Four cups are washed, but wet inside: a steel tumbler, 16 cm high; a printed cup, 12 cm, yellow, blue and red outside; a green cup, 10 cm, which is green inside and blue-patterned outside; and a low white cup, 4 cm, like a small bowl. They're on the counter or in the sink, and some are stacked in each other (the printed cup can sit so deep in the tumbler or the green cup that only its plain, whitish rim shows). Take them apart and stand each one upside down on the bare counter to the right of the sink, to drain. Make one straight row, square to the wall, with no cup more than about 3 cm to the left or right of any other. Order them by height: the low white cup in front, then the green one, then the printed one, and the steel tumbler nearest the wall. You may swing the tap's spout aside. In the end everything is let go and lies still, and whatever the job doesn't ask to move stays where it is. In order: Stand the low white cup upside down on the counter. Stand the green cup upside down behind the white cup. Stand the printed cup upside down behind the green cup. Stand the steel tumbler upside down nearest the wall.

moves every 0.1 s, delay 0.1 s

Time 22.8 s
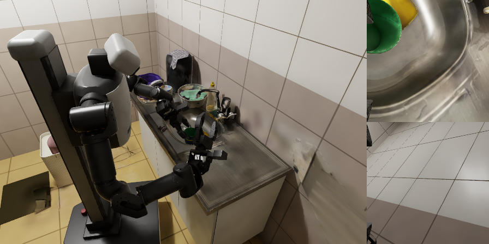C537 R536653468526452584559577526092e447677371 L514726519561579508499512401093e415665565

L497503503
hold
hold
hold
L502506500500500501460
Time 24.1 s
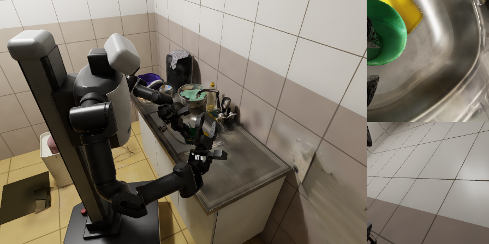C537 R536653468526452584559577526092e447677371 L517736521560579509498512401034e415666564

L505511500
L505510499
L503506499500500500466
L500503499500500500466
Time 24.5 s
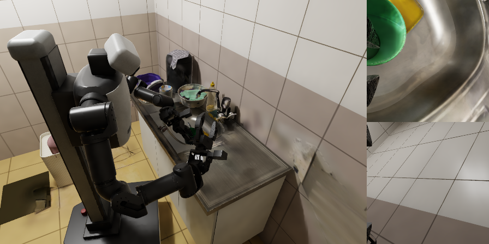C537 R536653468526452584559577526092e447677371 L519740521560579509499513401025e415667562

L500501499499500500476
L500501499499500500495
L499501499
L498502500
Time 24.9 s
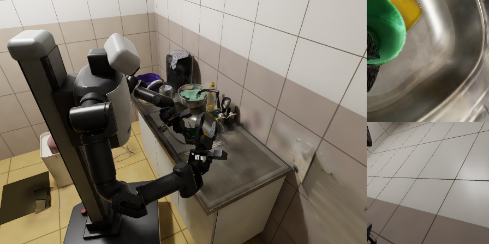C537 R536653468526452584559577526092e447677371 L519740521561579509499512401005e415667562

L498502500
L498495500
L498487500
L501472500
L504460501
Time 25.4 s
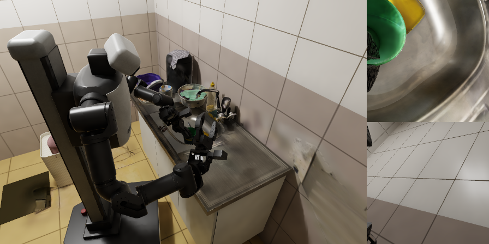C537 R536653468526452584559577526092e447677371 L517736520559580508498512401005e416666563

L507453501
L506453501
L506454501
L506454501
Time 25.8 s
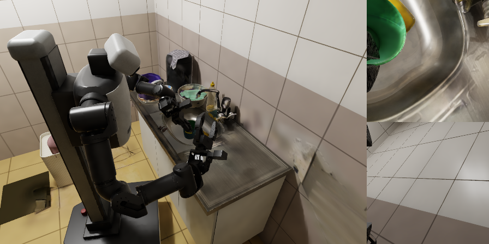C537 R536653468526452584559577526092e447677371 L517719520559580508498511401005e418663566

L506454501
L505454501
L505471501
L505487501
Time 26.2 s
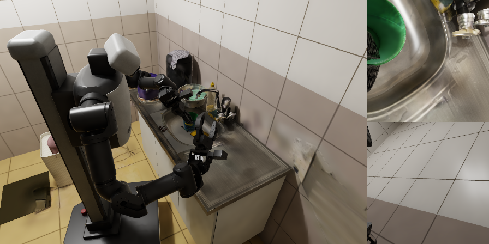C537 R536653468526452584559577526092e447677371 L518704521560580508499511401005e422660568

L502497501
L502497500
L502497500
L501498500
hold
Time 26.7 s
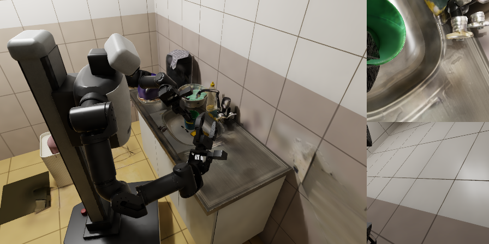C537 R536653468526452584559577526092e447677371 L518704521560579509499512401005e423660568

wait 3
L503498494495498500497e501503497
L509492477482494501497e501510491
L519481457464489502497e501519481
L530464450449483503497e500526472
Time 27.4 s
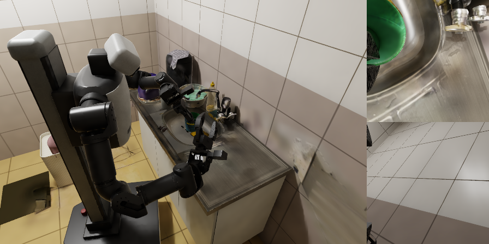C537 R536653468526452584559577526092e447677371 L524698508559579485509475404005e423666562

L540447460440478503497e498529466
L547436482436475502497e495529463
L547437509438473502497e492526462
L541448532444474502497e492522464
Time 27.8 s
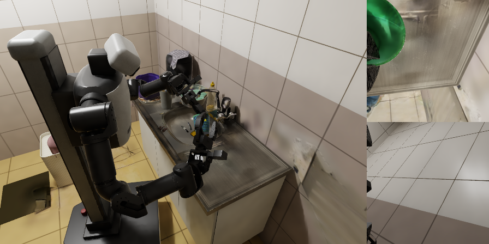C537 R536653468526452584559577526092e447677371 L539675501569552449532416456005e422674552

L530465540456479502497e492517471
L517483533473486502497e495510481
L507495515490494501497e498504492
L501499503
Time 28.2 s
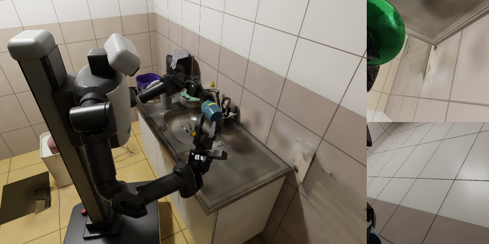C537 R536653468526452584559577526092e447677371 L547665512579531447537407501005e420679543

L500500499
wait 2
R504503503499500502500e502500502
R513511510497500508500e507500506
R524519519495500514500e513500511
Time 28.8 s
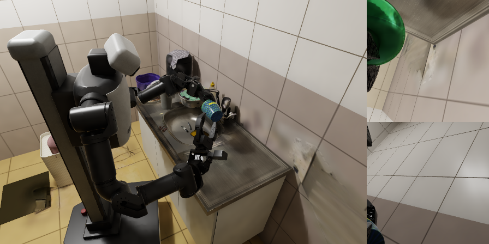C537 R539655470529455585554580524092e448677373 L547665512579531447537407502005e420679543

R527525527493499518500e519500516
R525529532492498519500e521499518
R520529533491496519500e522497519
R512526532491495517500e521496517
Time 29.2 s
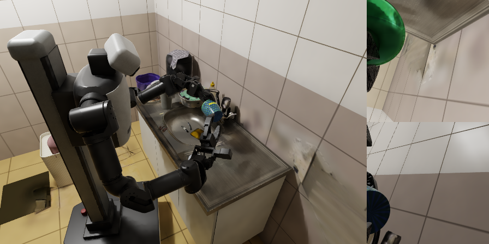C537 R548669482536476590529595513092e454677378 L547665512579531447537407502005e420679543

R507518525493496512500e517496514
R502510517496496507500e511497510
R501503508499498503500e506499505
R502499502
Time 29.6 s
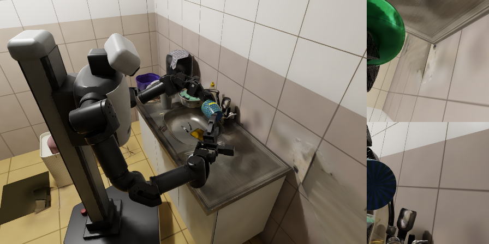C537 R550674489534487593517598508092e459676382 L547665512579531447537407502005e420679543

hold
hold
R500498501
R500498501
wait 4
R500500506
R500501511499500499500
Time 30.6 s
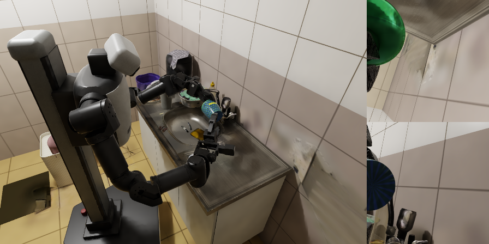C537 R550673490534487593517598508092e460676384 L547665512579531447537407502005e420679543

R499501514
R500500514
R500500515
R501501510
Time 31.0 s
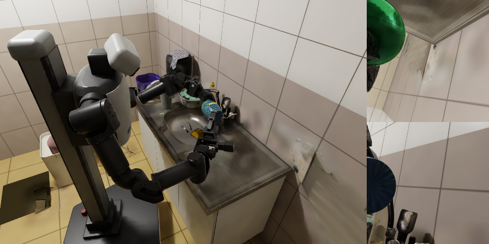C537 R550673495534487593518598507092e461676386 L547665512579531447537407502005e420679543

R501501509e505497497
R501501510e506496497
R498501507
R499501502499500500460
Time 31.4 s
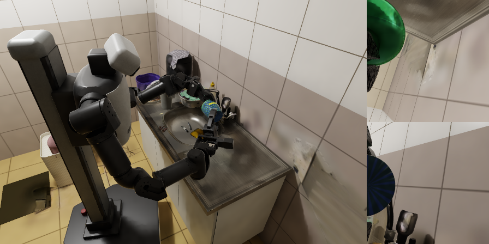C537 R550673499534487593518598507090e462675386 L547665512579531447537407502004e420679543

R501501499500501500460
R500501499500500500460
R499501499500500501460
R499501499500500500460
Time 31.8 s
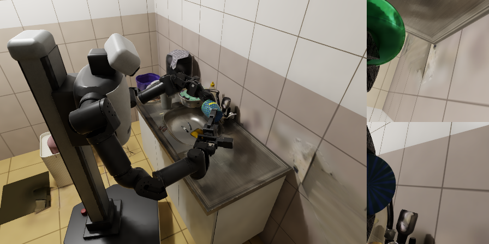C537 R550673499534488593518598507073e462675387 L547665512579531447537407502005e420679543

R500500499500500500460
L500500501500500500540
L500500501500500500540
R501499497 L500499503500500500540
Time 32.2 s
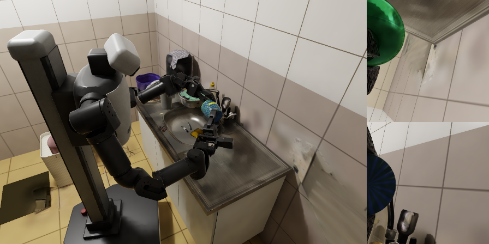C537 R550673499534488593518598507073e462675386 L547665512579531447537407502029e420679543

R502498495 L499498505500500500540
R503495492e504495489 L498495509500500500540
R504493491e505494488 L497493511500500500540
R504492490 L496492513500499500527
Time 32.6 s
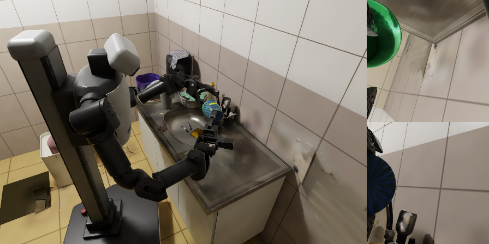C537 R551672496534488593517598507073e463674384 L546664514579531446538407502079e419679544

R504491490 L496491513500499500514
R507489486 L495489516501500500505e497494513
R508487483 L494488519e497493515
R506491489 L496492514
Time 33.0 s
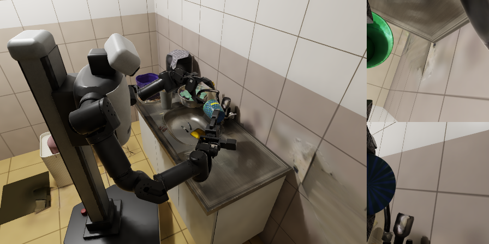C537 R553668491534488593517598507073e464672380 L544660520578531446538408502093e419677547

R503496496 L499496505
hold
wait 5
R495502505497498498490e502499500
R483510515489494494490e506495498
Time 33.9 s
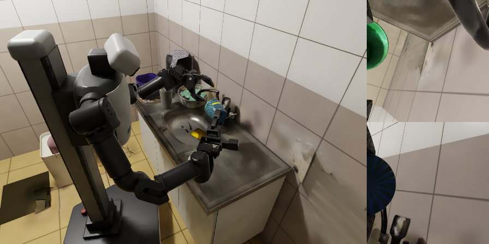C537 R553668490533489594518598505073e466671379 L544659521579531447538407502093e418677548

R469523524478489489490e511491495
R460537525469486483490e516486493
R462549516462485477490e519483492
R471558499457486474490e520480491
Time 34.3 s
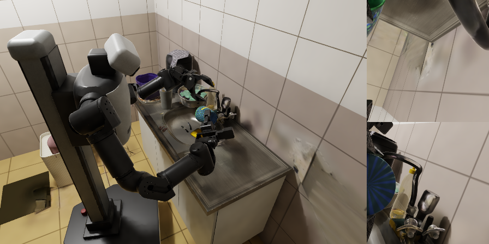C537 R538684498517525595542586470073e471666377 L544659521579531447538407502093e418677548

R488556480456489471490e520478490
R505547465458492470490e518478490
R518534457462494470490e516479491
R525519458469496473490e513481491
